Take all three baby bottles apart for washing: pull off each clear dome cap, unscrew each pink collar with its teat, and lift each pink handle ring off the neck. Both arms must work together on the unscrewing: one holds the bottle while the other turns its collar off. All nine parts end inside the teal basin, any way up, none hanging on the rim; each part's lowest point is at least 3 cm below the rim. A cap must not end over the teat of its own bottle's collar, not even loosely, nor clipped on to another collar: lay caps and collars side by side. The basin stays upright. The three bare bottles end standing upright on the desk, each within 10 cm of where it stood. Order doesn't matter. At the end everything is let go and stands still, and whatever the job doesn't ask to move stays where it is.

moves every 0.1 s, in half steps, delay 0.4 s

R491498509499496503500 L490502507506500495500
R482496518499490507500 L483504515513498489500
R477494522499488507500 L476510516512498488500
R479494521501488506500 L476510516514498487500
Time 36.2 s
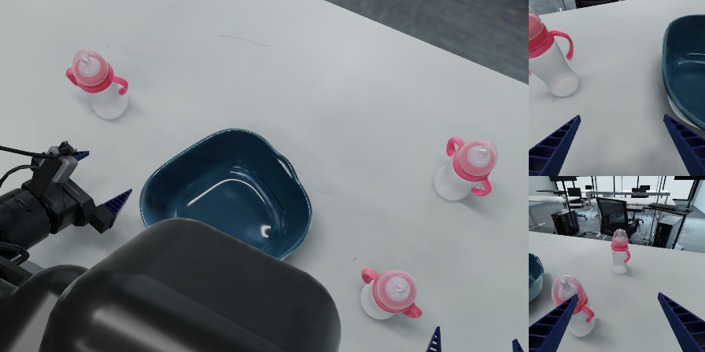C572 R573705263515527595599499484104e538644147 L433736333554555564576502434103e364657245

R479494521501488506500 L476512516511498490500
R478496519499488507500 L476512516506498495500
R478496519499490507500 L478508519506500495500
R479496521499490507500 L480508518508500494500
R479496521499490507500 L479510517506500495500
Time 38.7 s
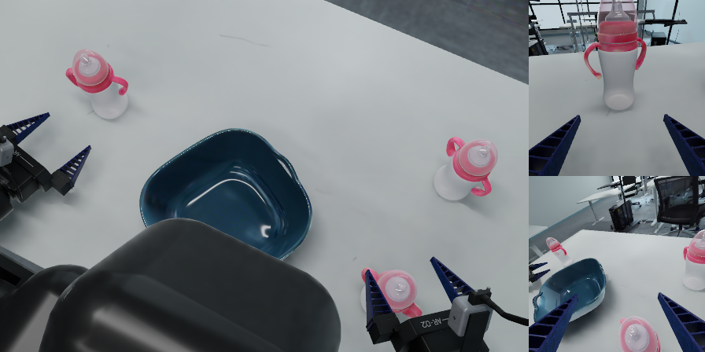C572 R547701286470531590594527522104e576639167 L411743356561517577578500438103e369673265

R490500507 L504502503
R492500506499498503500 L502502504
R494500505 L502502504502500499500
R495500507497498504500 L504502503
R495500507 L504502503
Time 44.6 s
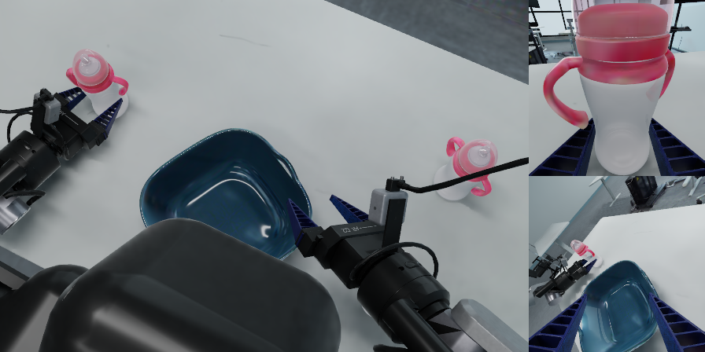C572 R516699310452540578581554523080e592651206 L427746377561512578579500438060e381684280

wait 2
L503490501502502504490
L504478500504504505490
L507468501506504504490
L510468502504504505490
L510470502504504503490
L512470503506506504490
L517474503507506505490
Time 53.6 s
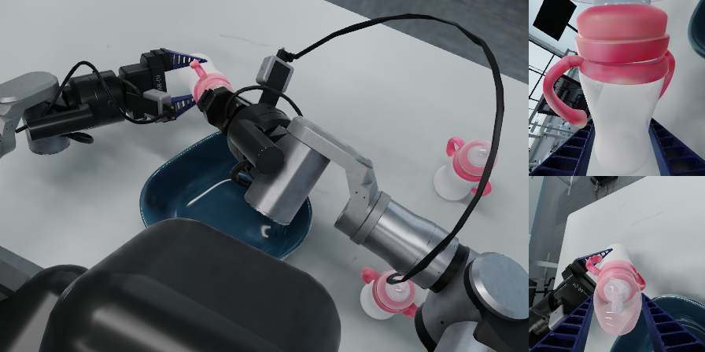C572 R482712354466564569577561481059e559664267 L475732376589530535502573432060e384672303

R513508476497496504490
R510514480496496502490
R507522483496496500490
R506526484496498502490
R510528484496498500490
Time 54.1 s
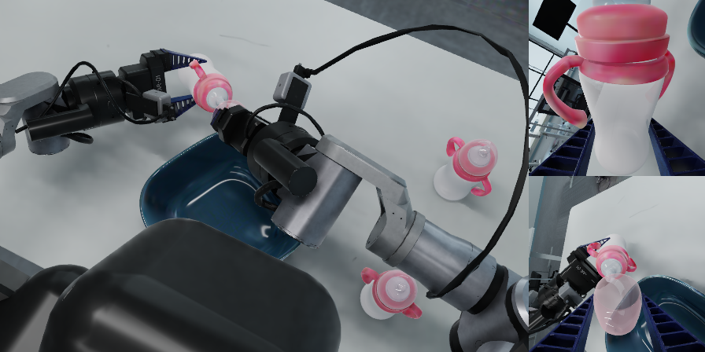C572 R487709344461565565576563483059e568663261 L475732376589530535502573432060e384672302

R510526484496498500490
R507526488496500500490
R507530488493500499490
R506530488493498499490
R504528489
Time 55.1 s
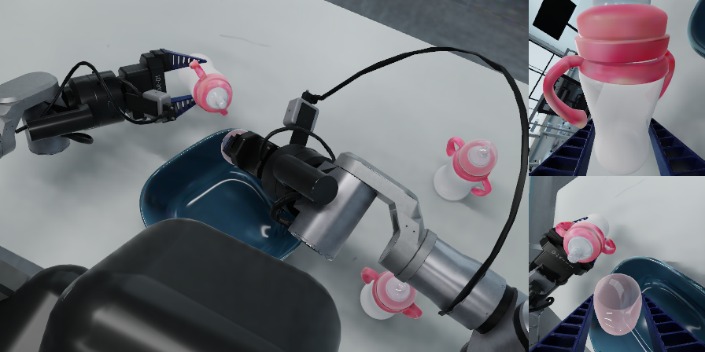C572 R490721337458570558576562480059e571666256 L475732376589530535502573432060e384672302

R503530492495500498490
R502530490490500498490
R502530490489502496490
R504530494490502494490
R502528495490502494490
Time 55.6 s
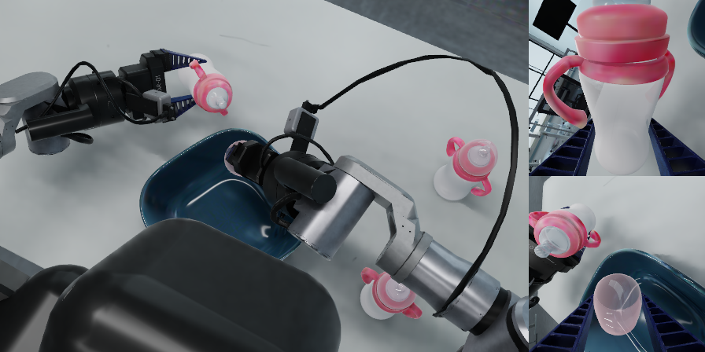C572 R491728335459573554577560477059e569668256 L475732376589530535502573432060e384672302

R502528495491502495490
R500528496487502495490
R502530495483504493490
R502526499487504491490
R501518497490502494490
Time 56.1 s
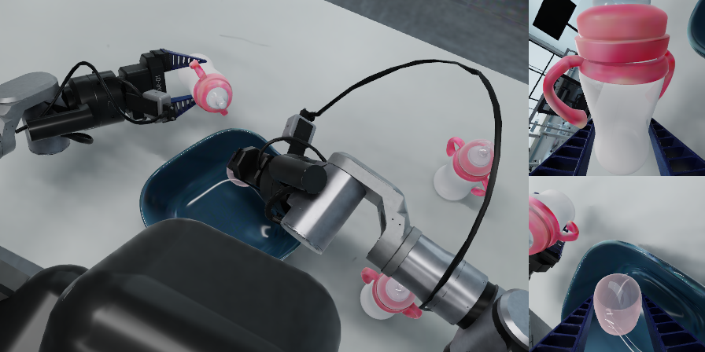C572 R491735333463580548578555470059e566669258 L475732376589530535502573432060e384672302

R499516498488504493490
R500518500487504491490
R498518501487504491490
R503518501490504494490
R500516504494502496490
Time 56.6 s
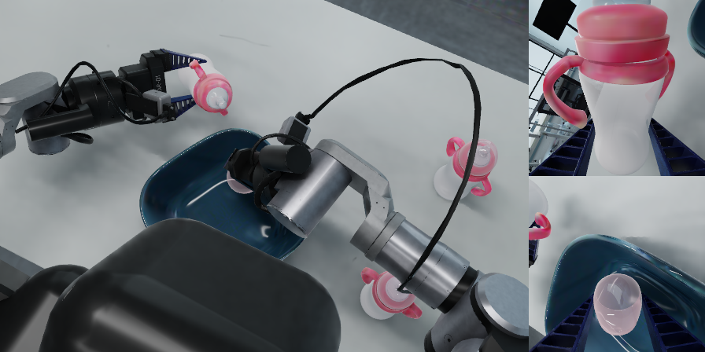C572 R491742332469587538580546461059e561669262 L475732376589530535502573432060e384672302

R501516502496502495490
R501512502496502497490
R501512502496500497490
R501512502496500497490
R498510501
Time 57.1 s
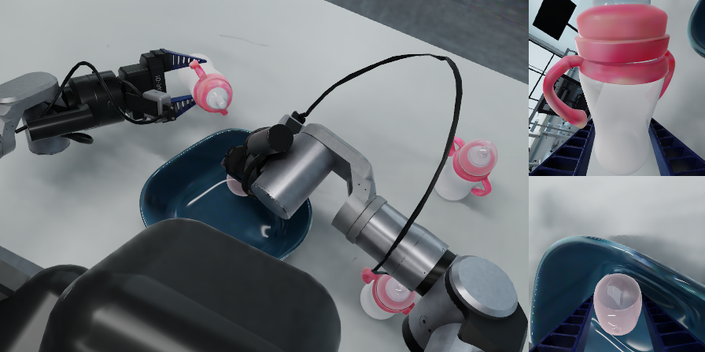C572 R491746332475592531581538455059e555669267 L475732376589530535502573432060e384672302

R501510502496500497490
R500510500e490490511
R500508500498502496490e492490511
R504508503
R501508502
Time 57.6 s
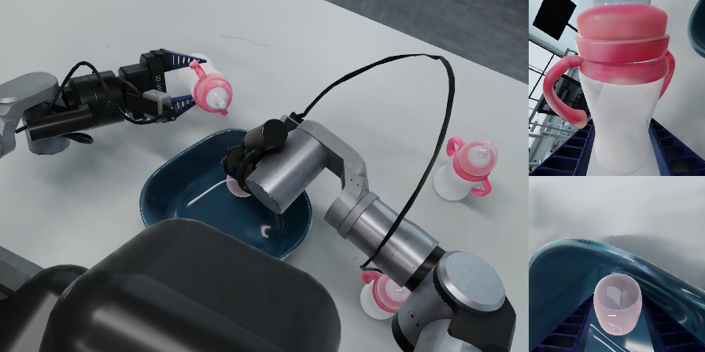C572 R491749332476593528581535453059e552669268 L475732376589530535502573432060e384672302

R501510502
R499510503
R498512501
R500508500
R502504499500498500514
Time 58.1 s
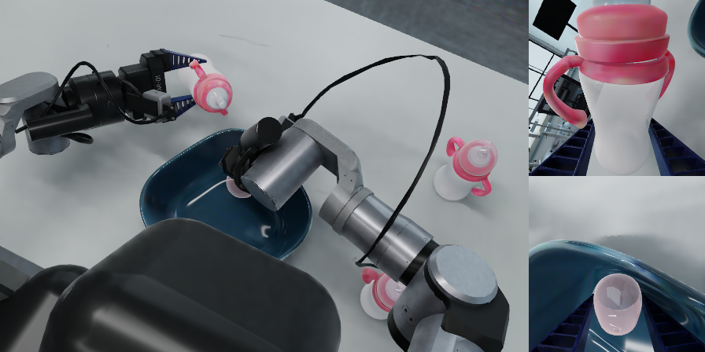C572 R490751332478594527581533451059e550668269 L475732376589530535502573432060e384672302

R502500499500498500511
R502500499500500500508
hold
Re502492504
Re502492504
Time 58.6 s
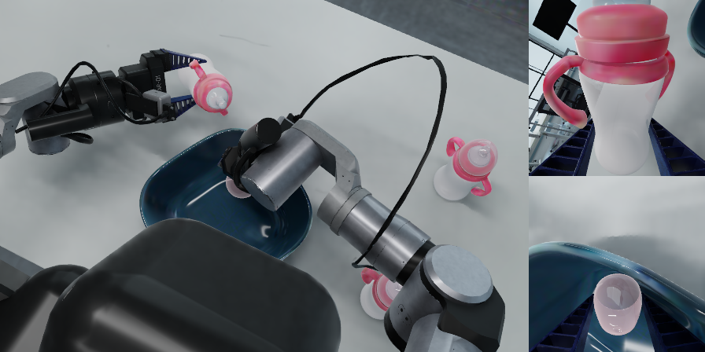C572 R490753333478594527581533452064e549669269 L475732376589530535502573432060e384672302

hold
hold
hold
R503470496500498500500
R505440493498496501500
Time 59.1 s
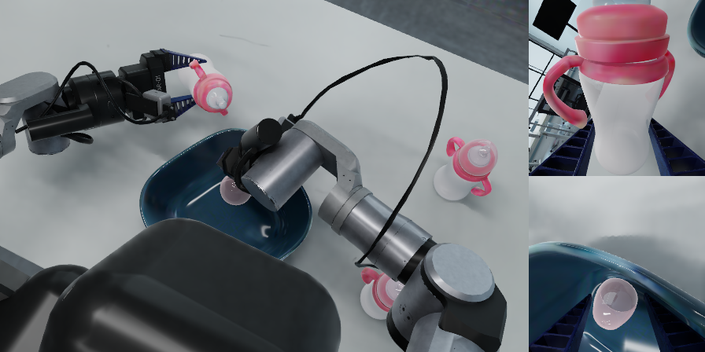C572 R490753333478594527581533452068e550668270 L475732376589530535502573432060e384672302

R491408509502490504500
R476392520506484504500
R469392542514490506511
R468398553519498511511
R472412562523508516507
R477424567528514517500
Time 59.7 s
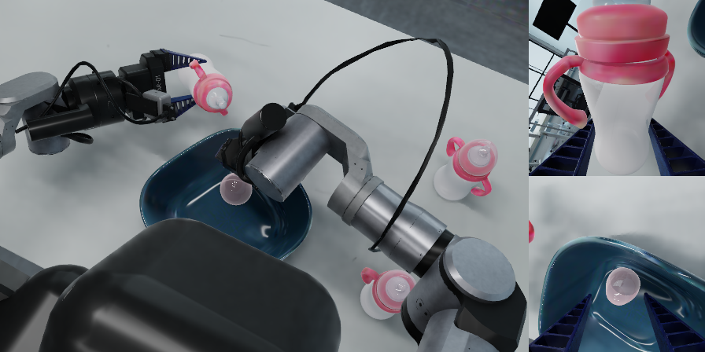C572 R490739333475593526583534456068e553663271 L475732376589530535502573432060e384672302

R487454546525514515500e512516488
R491478527519510511500e508526485
R493492519513510509500
R495492513508506507500
R497498512508506507500
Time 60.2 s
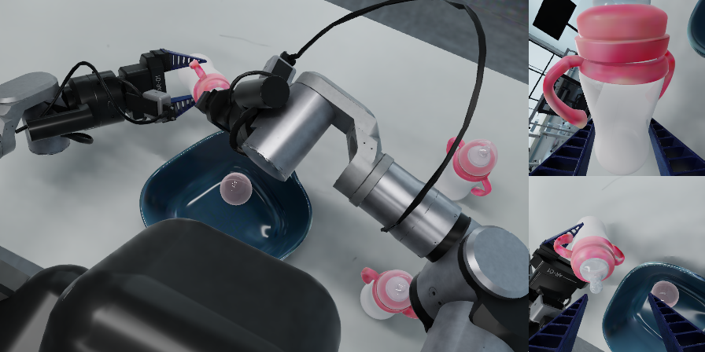C572 R483716348467583546577551462079e555656273 L475732376589530535502573432060e384672302

R497498517513510509500
R495500513513510509500
R494506510510508506500
R493510508507506505500
R489512505504504505500
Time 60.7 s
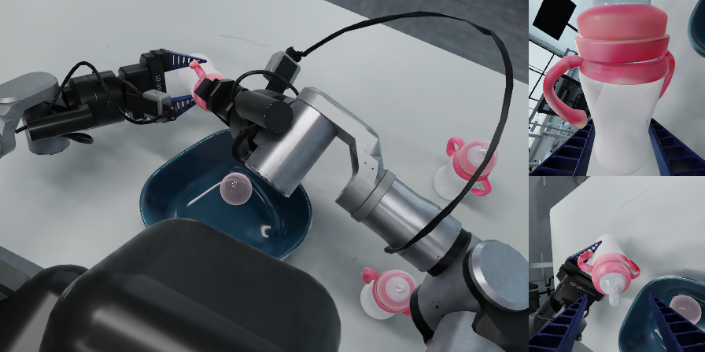C572 R482713353466574558570562463079e556661270 L475732376589530535502573432059e384672302

R492512506504504505500
R493510508504504505500
R494510505
R493508503504502503500
R496506502
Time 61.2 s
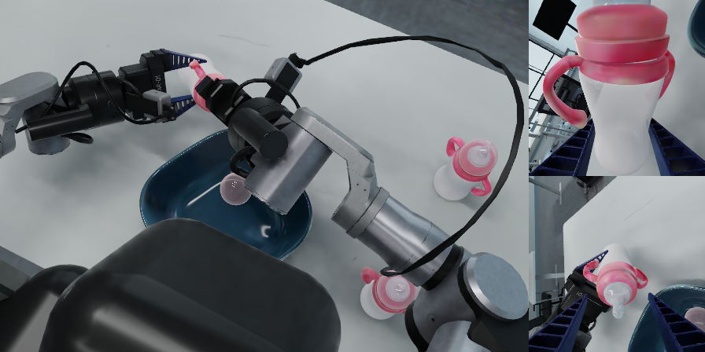C572 R481714356467567567564568464079e556666267 L475732376589530535502573432059e384672302

R494508501
R493506503
R494508505
R494508505
R494506505
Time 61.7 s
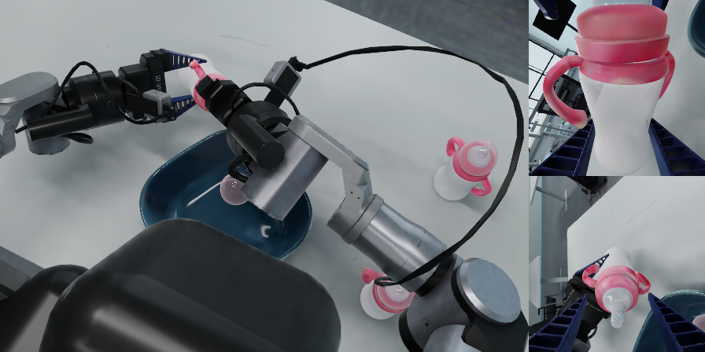C572 R481716358467564570562570465079e555669266 L475732376589530535502573432059e384672302

R494506505
R494508505
R493508503e497488508
R495504503498500501460e500486509
R499502503499500498460
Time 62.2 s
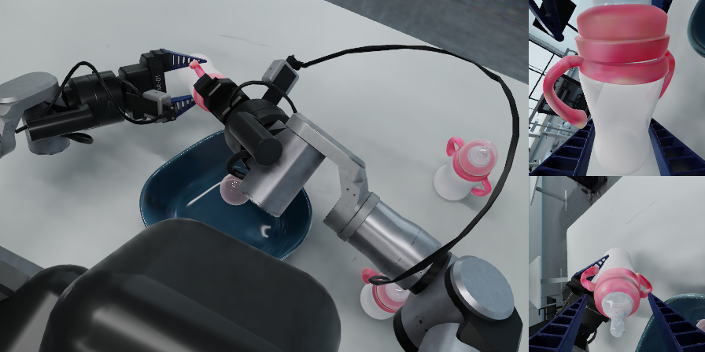C572 R480717360467564570561571465079e554669267 L475732376589530535502573432059e384672302

R500502500500500500460
R500502500500500500460
R500502500500500500460
R500500500500500500460
R500502500516470468490
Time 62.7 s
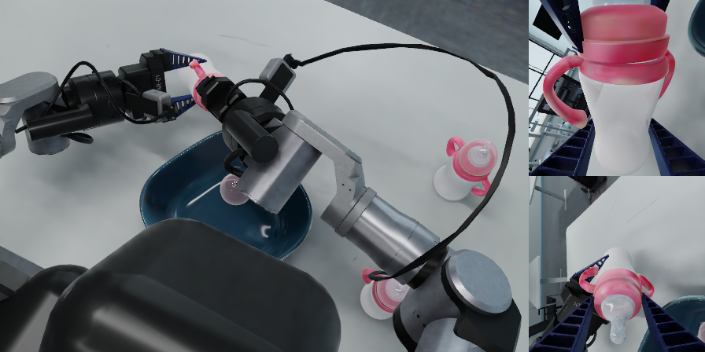C572 R479718361467564569561570464060e553668268 L475732376589530535502573432060e384672302

R500502500531440436490
R500500500535432425490
R502500499535434425490
R502500499535434425490
R502502499535432425490
